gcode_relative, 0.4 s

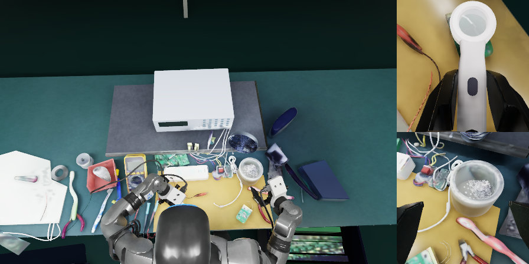R 228 -272 153, 74 34 -58, 37 -93 -6, 82. L 189 52 54, -35 -45 -82, -81 59 2, 26. Camera 22 -18 1067, 43 -2 -90, -4 -100 0

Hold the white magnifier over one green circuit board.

T2 G91 G1 X0.0 Y0.0 Z0.0 A0.0 B0.0 C0.0 S0.0
